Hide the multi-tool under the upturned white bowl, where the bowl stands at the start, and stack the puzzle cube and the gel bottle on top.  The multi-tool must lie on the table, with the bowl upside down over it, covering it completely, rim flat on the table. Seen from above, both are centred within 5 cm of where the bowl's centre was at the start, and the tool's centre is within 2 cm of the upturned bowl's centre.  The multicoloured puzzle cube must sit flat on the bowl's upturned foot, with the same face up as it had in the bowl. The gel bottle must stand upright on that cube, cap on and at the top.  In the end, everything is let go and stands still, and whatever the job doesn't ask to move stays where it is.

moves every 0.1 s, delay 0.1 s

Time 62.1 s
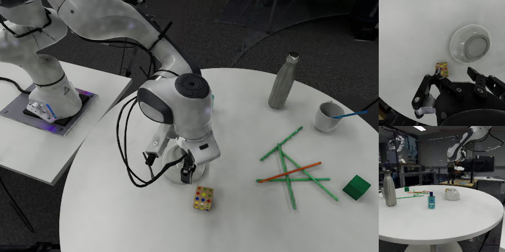C550 R505676348501600501532499595080e415555405

R520518473499494501500
R517518476499495501500
R515516479499496501500
R513514480498496501500
R512513481498497501500
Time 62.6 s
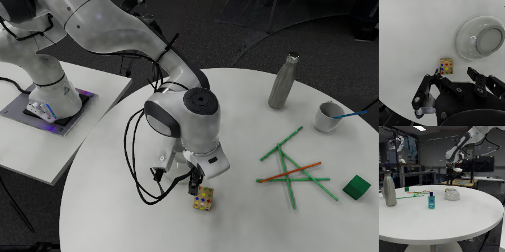C550 R509679342501600502527498596080e419561401

R511513483498497501500
R511513483498497501500
R510512484499497501500
R508511487
R507510489
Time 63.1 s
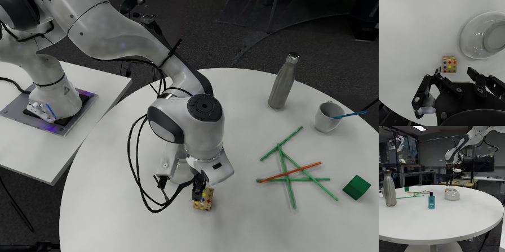C550 R510681340501600502524498597080e420564399

R506509490
R506509491
R506508492
R505508493
R504506495
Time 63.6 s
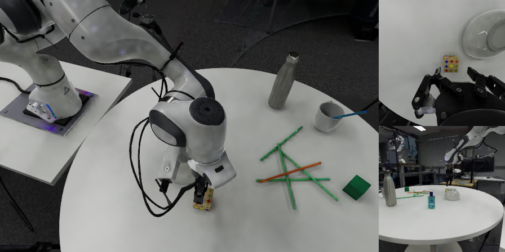C550 R511682338500600501523499597080e421566398

R502504497
hold
hold
R499497501
R499498502
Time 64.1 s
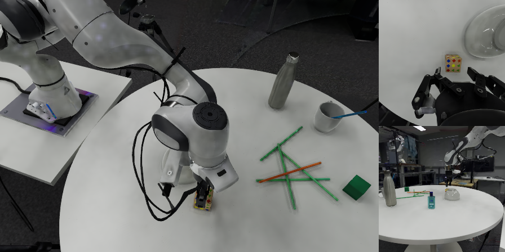C550 R512684337500600501523499597080e422568397

R499498502
R498498502
R498499501
R498499501
R498499501
R498499501
R498509502
R498520502499499500500
R499527502
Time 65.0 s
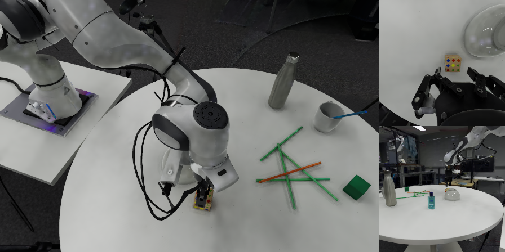C550 R512684337499600501523499597080e422568397

R501532501
R505530499
R506526498
R507518497499499497500
R507512497498499497500
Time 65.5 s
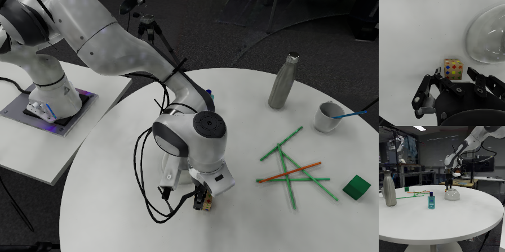C550 R510692338498600502522499597080e423570396

R508507496498499497500
R508506496498499497500
R507506497498499497500
R507506497498499497500
R506506498499499498460
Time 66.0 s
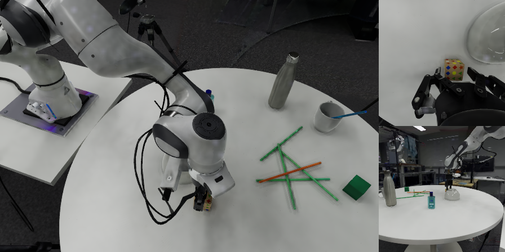C550 R511693338499600501522500597080e424571395

R503505499500499499460
R502503500500500500460
R502501499500500500460
R501499499500500500460
R501499499500500500460
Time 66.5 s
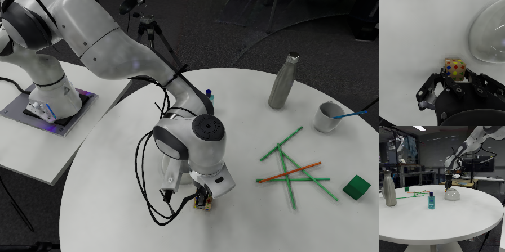C550 R512695338500600500522500598053e424572395

R501499498500500500460
R501499498500500500460
R501499498
hold
hold
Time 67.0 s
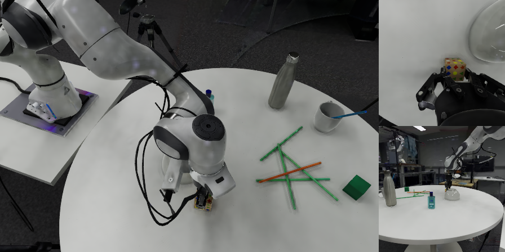C550 R512694338500600500522500598053e424572395

hold
R499482500
R499465500
R498448501
R495437504
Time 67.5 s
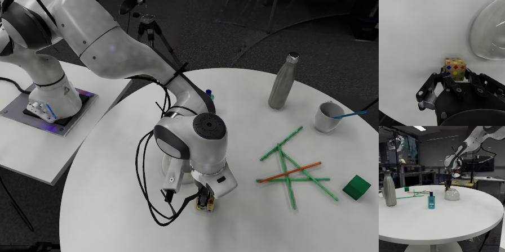C550 R514690336501600499522501597053e423571396

R493449507
R492467509
R491485511503500501490
R491496511503500501490
R492499509
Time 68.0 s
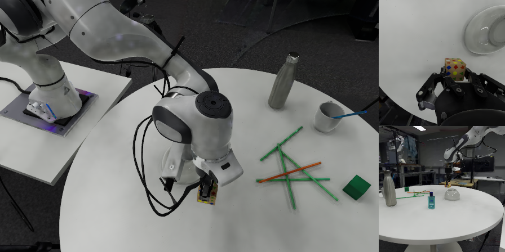C550 R514677336500600499522501598053e421565398

R494498506
R496496503
R498495502
R499496501
hold
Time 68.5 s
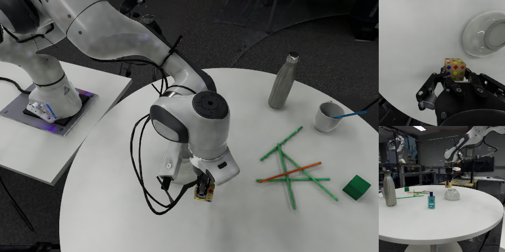C550 R512677338500600500522500598053e420564398

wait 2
R501502499
R501502499
R501501499
R501501499
R501501499
R502501499
R502501499
R493489516
R485478533
R479473544
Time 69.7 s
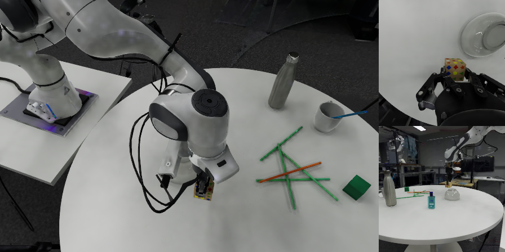C550 R511676340500600501521499598053e418561400

R475471549
R473474549
R476482538
R476485537498502499490
R477486537498502499490
